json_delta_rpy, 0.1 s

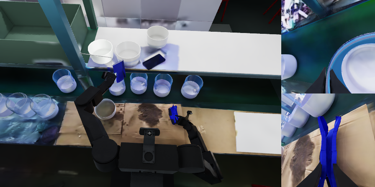R 404 -240 47, 73 53 -44, 13 -73 -67, 14. L 677 349 184, 58 36 -73, -4 -88 -47, 6. Camera -146 40 1254, 53 2 -85, 5 -100 2

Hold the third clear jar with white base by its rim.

{"right": {"grip": 0.00}, "left": {"position": {"x": 0.3, "y": 0.4, "z": 0.0}, "grip": 0.00}}
